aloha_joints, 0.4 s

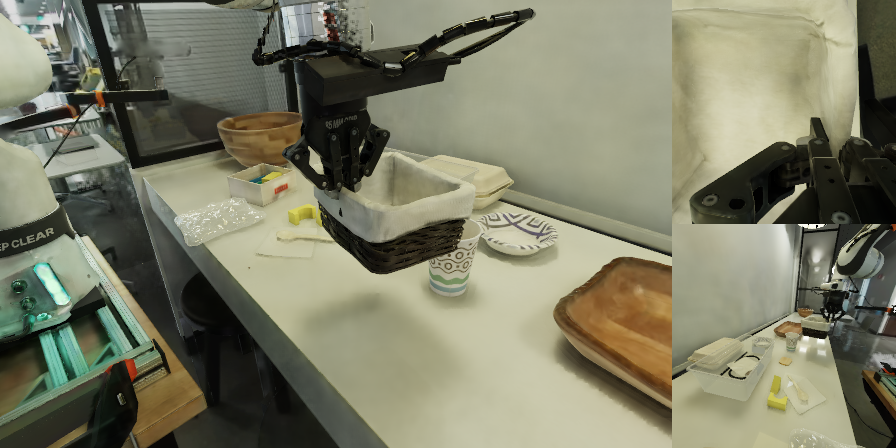R joints -49 -6 0 -143 3 141 -128, 311 -359 212, 5 -1 -100, -97 25 -6, 9. Camera 18 -686 407, 58 68 -45, 74 -67 -5
[-0.857, -0.096, -0.009, -2.489, 0.049, 2.454, -2.232, 0.10]

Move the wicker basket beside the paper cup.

[-0.882, -0.178, -0.017, -2.580, 0.077, 2.487, -2.272, 0.00]
